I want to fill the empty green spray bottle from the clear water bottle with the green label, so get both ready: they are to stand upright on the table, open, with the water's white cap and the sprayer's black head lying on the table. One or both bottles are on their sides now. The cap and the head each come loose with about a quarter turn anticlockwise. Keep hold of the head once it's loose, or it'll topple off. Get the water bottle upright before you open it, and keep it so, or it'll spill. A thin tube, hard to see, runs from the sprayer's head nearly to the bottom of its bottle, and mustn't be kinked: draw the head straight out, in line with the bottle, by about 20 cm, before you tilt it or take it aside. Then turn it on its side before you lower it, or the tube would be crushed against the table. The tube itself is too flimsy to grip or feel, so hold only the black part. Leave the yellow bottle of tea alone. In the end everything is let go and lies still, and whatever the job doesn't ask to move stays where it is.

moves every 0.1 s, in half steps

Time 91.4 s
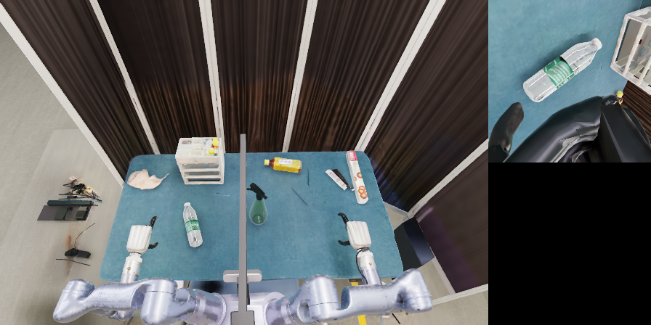C555 R595778360446571545501447585098e612707286 L403778359544573551500443582096e377713288

R480500518492492512460 L517504522492498488493
R459500537485484524460 L533510541483496478492
R451500545483482522481 L549508547486496480500
R451504541482484518500 L555510543488496484500
R459504531488488514500 L549510533490498486500
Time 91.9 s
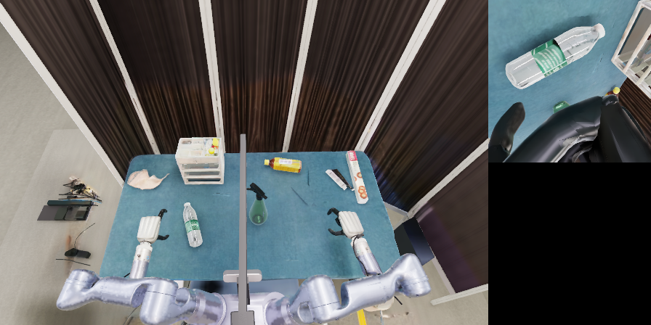C555 R585778369428564529499459591055e610702295 L413780368553572545489453588091e378712295

R455502531488488516500 L551510531492498486500
R447502537486486520500 L557510535492498486500
R451500537488486514500 L557508531492498488500
R449502533488488514500 L553508529492498490500
R443500535486486518500 L559510531492498488500
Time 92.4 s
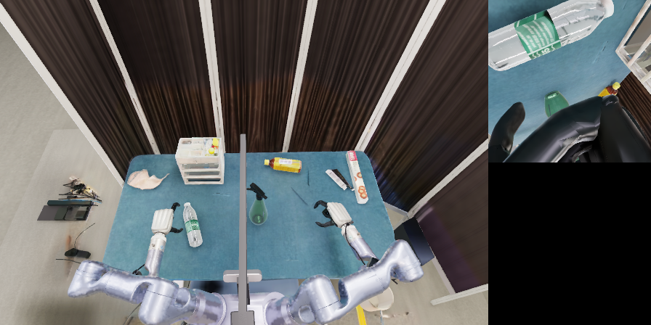C555 R572779377416552513496470595055e607700304 L426782376559569541483461590091e380716303

R443500535488486516500 L559508529492498488500
R439502533490486516500 L559508527492498488500
R435502532488486518500 L561508529494498490500
R439500529488486516500 L559508527494500490500
R439498529488486516500 L559506527494498488500
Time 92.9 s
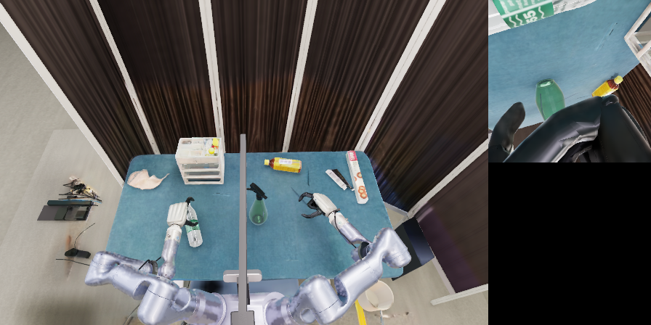C555 R557778386407538498489479597055e603702314 L441784384565566538478468592091e386723312

R435500530486486518500 L563508528492498488500
R439500525488486516500 L559508527492498490500
R441500521488486516500 L557508527494498490500
R439498522486484518500 L563508528494498488500
R442498519488484514500 L557506525494498490500
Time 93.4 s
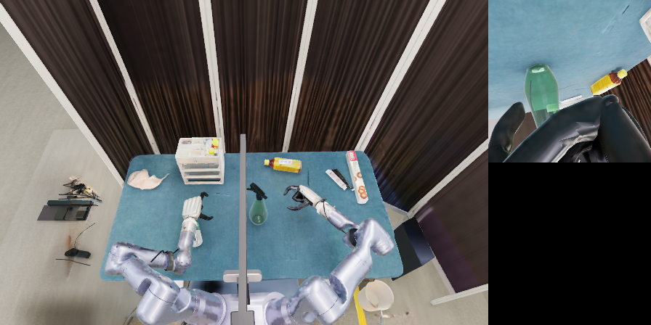C555 R542777393403520484481488597055e595706324 L456786391570562535474477594091e395730321

R444496515488486514500 L557506525492498490500
R444492515486486518500 L561508527492498490500
R450492511490486516500 L559506523492500490500
R454488507490484516500 L559508523492500488500
R458488503488486518500 L557506523492498488500
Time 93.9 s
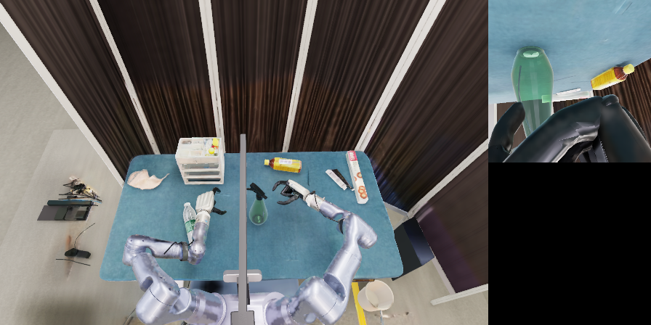C555 R530774397404501472472495596055e588713330 L470788397575558532470486594091e404733328

R462490501492486514500 L552504517492498488500
R474494499494490508500 L534504513494498492500
R480492496494492508500 L528504511494498492500
R482490496492492510500 L528502509494500492500
R484492494494492508500 L526500507494500492500
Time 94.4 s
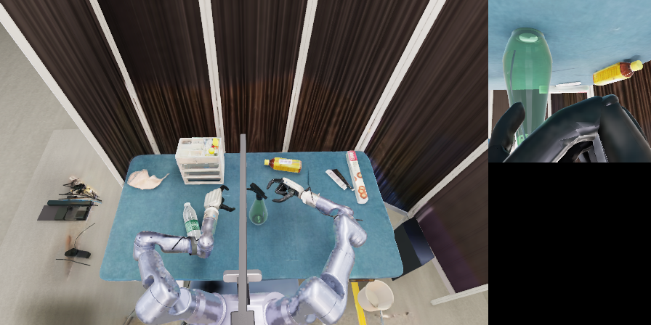C555 R525771397407489465465499594055e583718333 L479789401579554530468494594091e411734331

R486494494496494506500 L520502506496498494500
R488494496498494504500 L516502506496500494500
R490494496498494504500 L516500506496500494500
R490496496496496504500 L514498506
R490498494496496504500 L516500504498500494500
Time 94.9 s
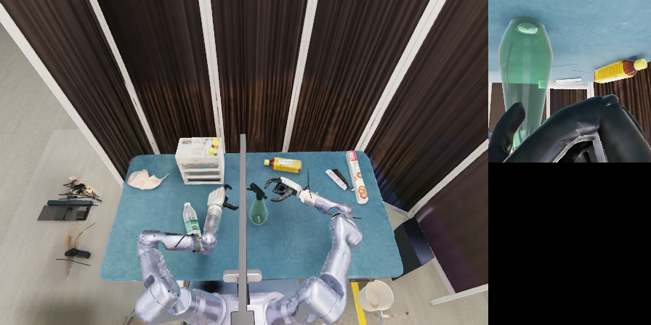C555 R523769397409484463462500593055e581721333 L482789402581551529467498594091e413735333

R490496496496496504500 L512502504496498494500
R492498496 L506500504
R496500496 L504500500
hold
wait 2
R482500492
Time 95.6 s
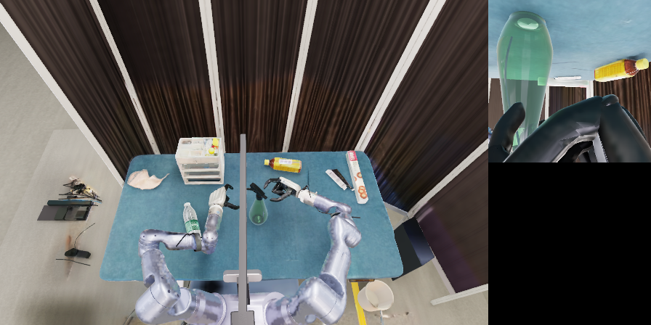C555 R521769396409482462461501592055e580721334 L484789402582550529466500594091e414735333

R470500487
R470496491
R478496497
R482496498
R486496498
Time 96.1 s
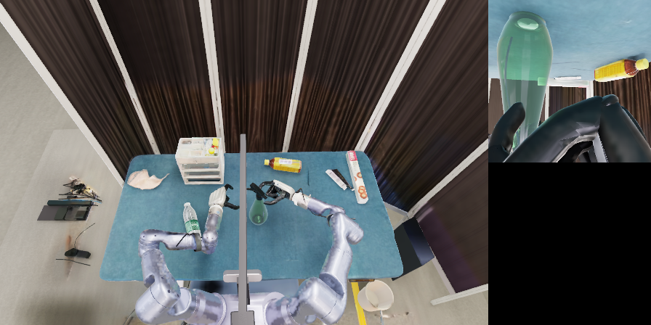C555 R515769393410482461460501592054e580717335 L484789402582550529466500594091e414735333

R488496498
R488496498
R486496498
R488498498
R494498500
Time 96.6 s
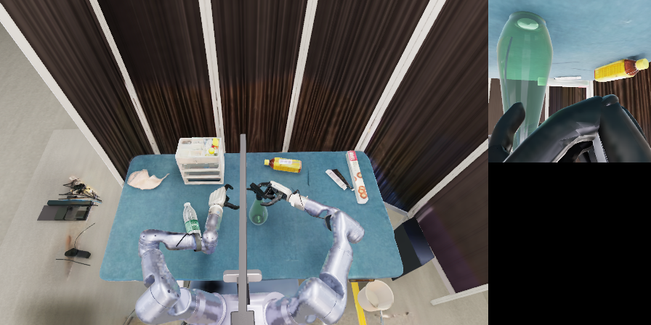C555 R512769392410482461460501592054e580715335 L484789402582550529466500594091e414735333

R498496504
R500496504
R500498504
hold
hold
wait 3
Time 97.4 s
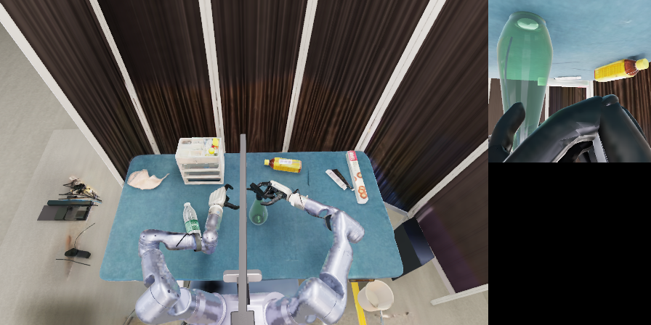C555 R512769392409482462461501592054e580715335 L484789402582550529466500594091e414735333

R500500500500500500460
R500500500500500500460
R500500500500500500477
R500500500500500500477
R500500500500500500477
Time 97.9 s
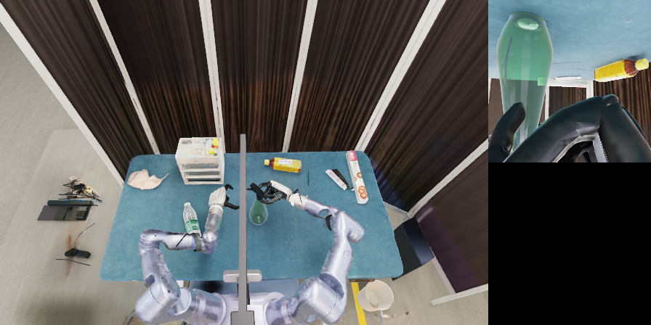C555 R512769392409482462461501592028e581714335 L484789402582550529466500594091e414735333

R498490504500514500490 L514500506
R498482510502526500490 L526500509
R505480522498534502490 L534498509
R505482532498538502490 L532498511
R501486534498538502490 L532498511
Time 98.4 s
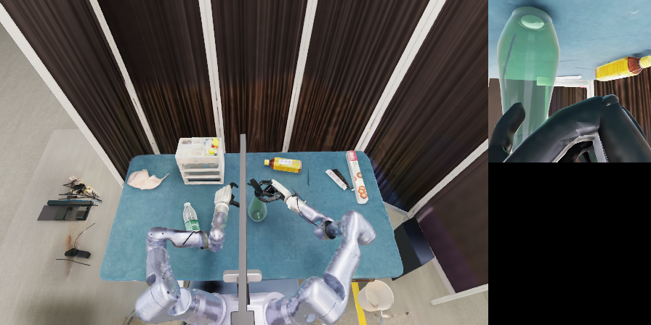C555 R510766396403484484484499599028e587709332 L490789405581550529466500594091e420736335

R503486538496538504490 L532498511
R503490538496538504490 L532500511
R499494538498536504490 L532500509
R497498538498536506490 L534498509
R495500536500536504490 L534498509
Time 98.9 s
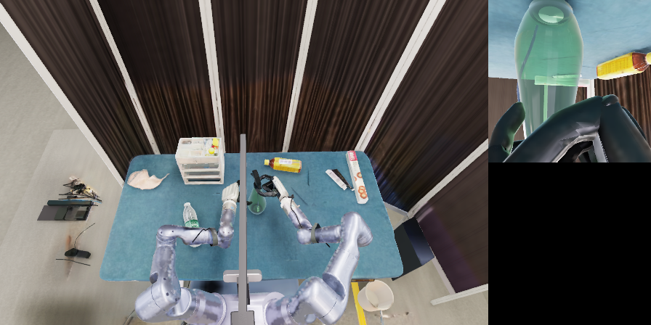C555 R509765405403484516516499599028e585713332 L498789408581550529466500594091e428736338

R498498520498522504490 L520498506
R498500516498520504490 L518500504
R500504520502524500490 L518500508
R494504514500522502490 L524500505
R498500508500512502490 L512500504e512486510
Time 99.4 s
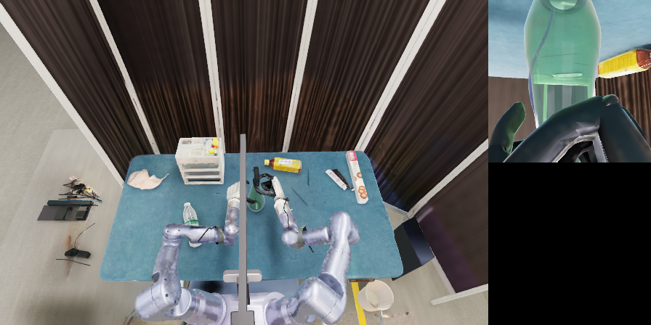C555 R508767409407483534534500594028e578719335 L503789409582550529466500594091e433736339

R500500506500510502490 L510500502e510484510
R502506506502512500490 L510498504
R500506506502514500490 L512498506
R500506506500514500490 L514500504
R500504506500514500490 L514500504
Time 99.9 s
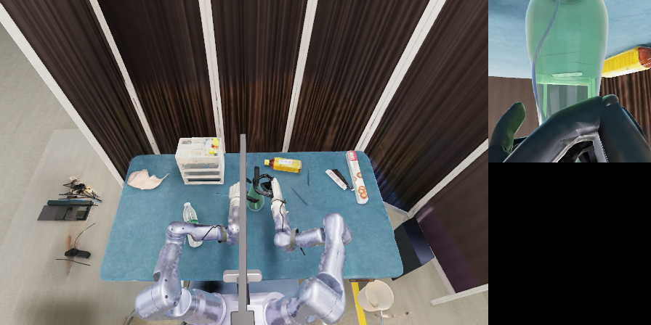C555 R508768411412482544544500590028e574723336 L506789411581550529466500594091e436734340

R500502504502508500490 L510500502
hold
hold
hold
hold
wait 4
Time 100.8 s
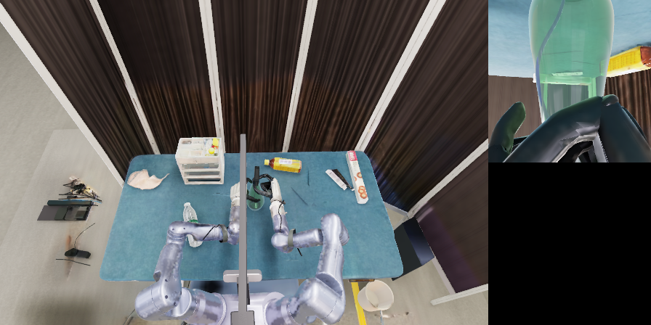C555 R508768411413482545546500589028e573725336 L507789411582550529466500594091e437734340

L500500500500500500460
L500500500500500500460
L500500500500500500460
L500500500500500500460
L500500500500500500460
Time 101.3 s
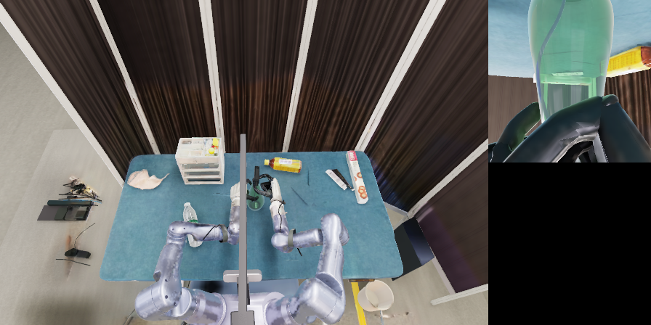C555 R508768411413482545546500589028e573724336 L507789411582550529466500594057e436734340

L500500500500500500460
R500500500498486500490 L498500500500518500490
R500500500498472500490 L498500502500534500490
R500500500500464498490 L498498504502538500490
R500502498502464498490 L498500502500538500490
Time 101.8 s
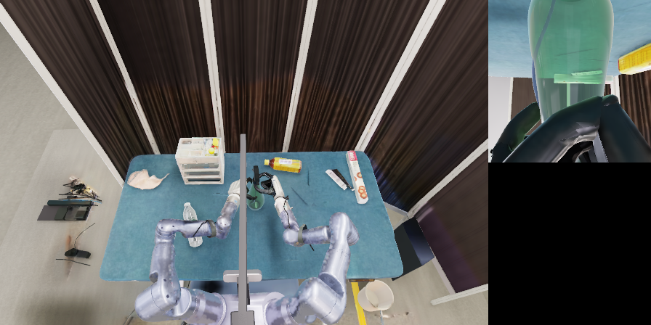C555 R508768411406481528529501596028e579719335 L507789411586550511488500599057e427730341

R500502498502464496490 L498502500500540500490
R500502498500464496490 L498502500500540500490
R500502498500466496490 L498502500500540502490
R500502496502466494490 L498502500500540502490
R500502496504464494490 L498502500498538500490
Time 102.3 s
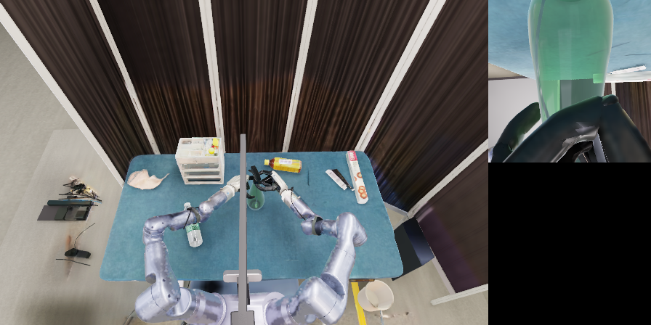C555 R509768411402479499499502600028e582716333 L507789412584550479524500597057e420726340

R498502498506464494490 L496502500498538500490
R496506496506464494490 L498504500500538500490
R498508496504464494490 L500502498498540500490
R498484496504478494490 L504498494498524498490
R496460494504492494490 L506498492498506498490
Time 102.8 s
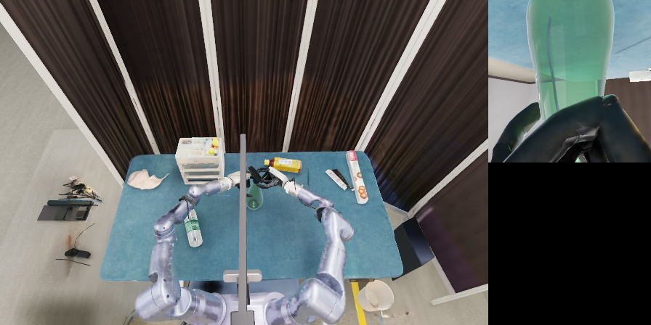C555 R509765411405482474474500596028e575717337 L506789412575550457549500587057e427730341

R498436500500502498490 L502502496
R500424506500506500490
R506432510502508502490
R504434508502512500490
R502432504500516500490
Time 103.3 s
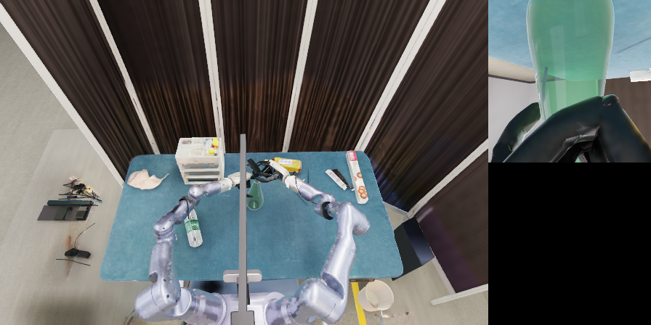C555 R508749410404483479479500598028e581700335 L507789412575550457549501587057e427730341

R506426508500518502490
R506428508498518502490
R506426506498518502490
R506428506498516502490
R506430506498518502490
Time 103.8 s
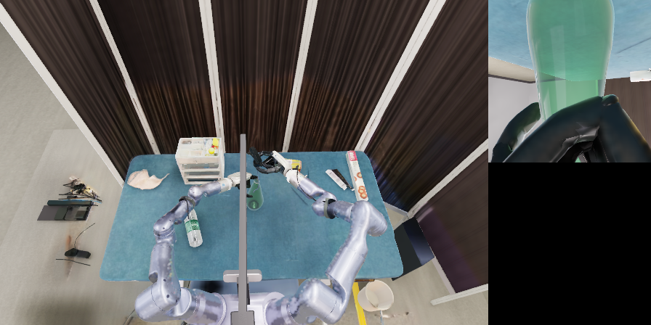C555 R508731411402483493493500600028e585684329 L506789412575550457549501587057e427730341

R502428504500518500490
R500430504498514504490
R500456504498508502490
R500468500500508500490
R500468500500508500490
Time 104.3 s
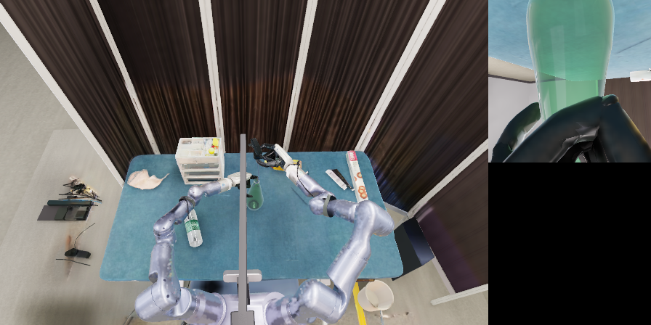C555 R508719411402482503503500600028e583673324 L506789412575550457549501587057e427730341

R502464502500508502490
R500472502500506500490
R500478500
R500482500500504500490
R500486500
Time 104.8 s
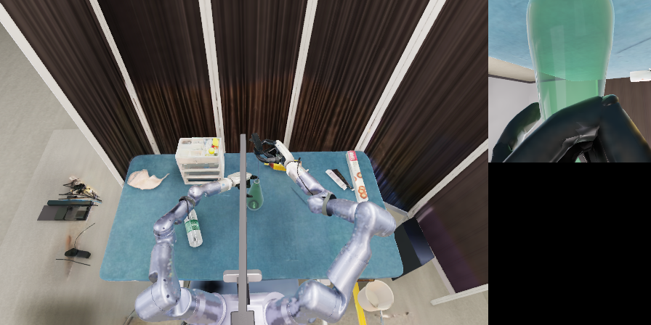C555 R508713411402482507507500600028e581667322 L506789412575550457549501587057e427730341

R500484500500504500490
R502484500
R498484498500504500490
R500492500
hold
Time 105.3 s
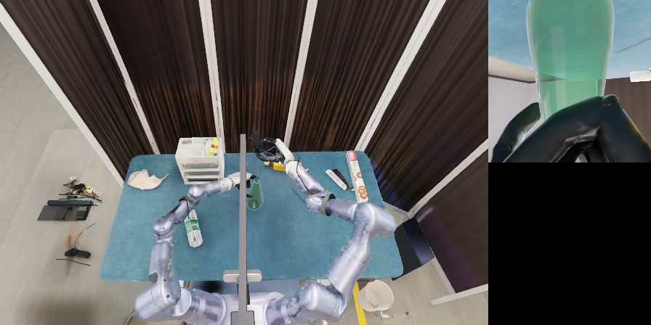C555 R508710411402482510510500600028e580664320 L506789412575550457549501587057e427730341

hold
hold
R522502489506498486490 L500500500500500500533
R544508479511498470490 L498500502500500500533
R549518479513498464490 L498500502500500500521
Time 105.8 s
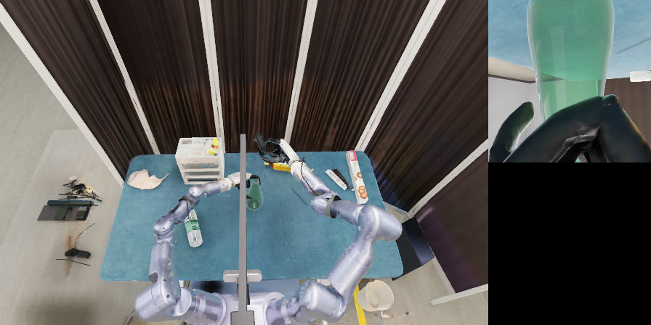C555 R514711409400495508508492599028e581662317 L506789412575550457549501587078e426730341

R542524479511498464490 L498498500500500500505
R540532479511498464490 L482498500
R540536481511498466490 L458502503
R538542481513498466490 L442504501504504504500
R540546481513498466490 L440504495508510508500
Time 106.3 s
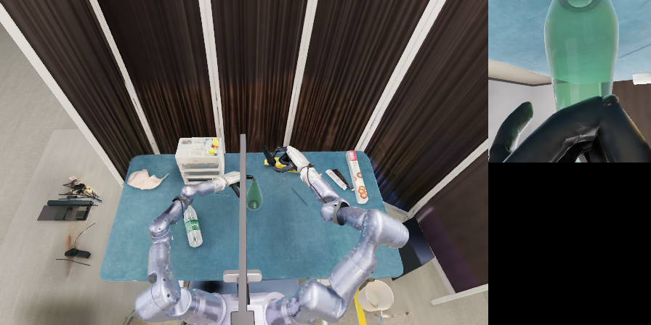C555 R524721403404528507501479598028e581659312 L498789412573553456552500586079e423729340

R540550481511498468490 L438504490510514512500
R540554481511498468490 L436504488512514514500
R522534487506500482490 L462502491508508510500
R518538488506500482490 L462504487508510510500
R526552487511498472490 L450506481510516514500
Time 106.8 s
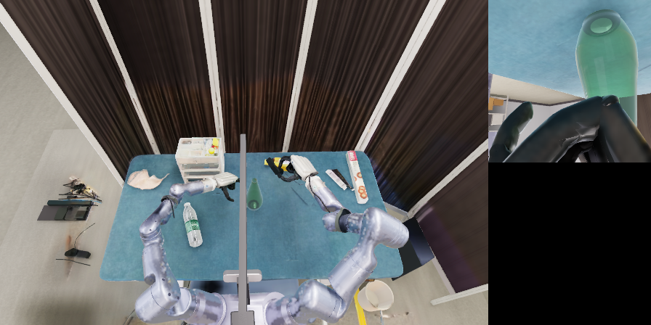C555 R532732400415552509493470595028e582660313 L485790409561564454562498579079e415727338

R520544488506498482490 L454506491508508510500
R520542490506498484490 L458504485508510508500
R526556485509498474490 L445506477510514512500
R520552484506500480490 L452504485508510510500
R520548488506500482490 L454506483508510510500
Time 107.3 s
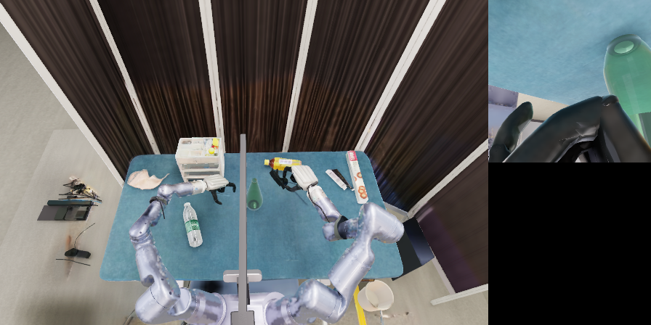C555 R538744397427567513485466593028e583666319 L473791405550573454569497572079e408725335

R524558489509498476490 L447508477510514512500
R520554488506498480490 L450508483508510512500
R518552486506498482490 L454506481508510510500
R520560488509498476490 L447508475510514512500
R518560486508500480490 L450508481508510510500
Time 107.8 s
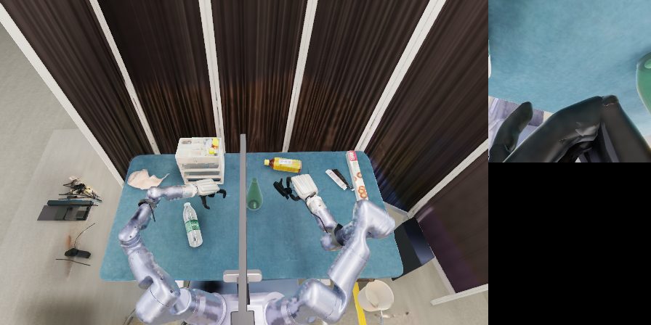C555 R544759394443580517475463589028e584677326 L460794399537582457577499564079e401724331

R516556488508500482490 L456506481508510510500
R522562489509498476490 L451508477510512512500
R516558488506498480490 L453508479508510512500
R514558488506498480490 L456510481508510510500
R516564490509498476490 L453510479510514512500
